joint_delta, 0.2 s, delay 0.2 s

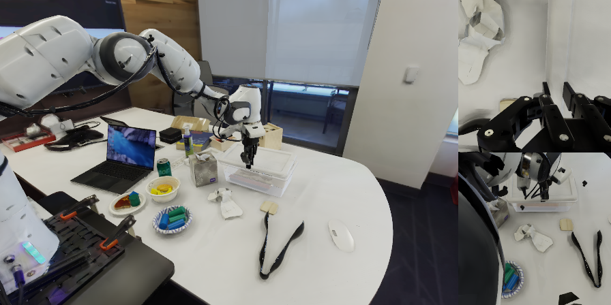R joints -11 62 -11 -70 14 134 61, 724 -237 146, 6 1 -100, 100 5 6, 24. Camera -49 -614 642, 76 47 -45, 52 -85 -2

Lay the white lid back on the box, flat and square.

R500512500508500505502476
